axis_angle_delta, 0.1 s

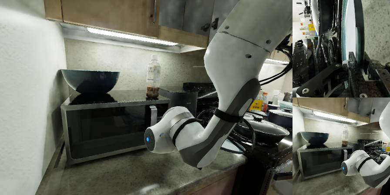R 481 -39 102, 6 -96 -29, -3 29 -96, 16. Camera 169 468 413, 85 -48 -21, -48 -88 5

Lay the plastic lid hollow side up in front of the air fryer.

position: 0.1 0.0 -0.2; rotation: -0.08 -0.99 0.12 0.1; gripper: 0.0
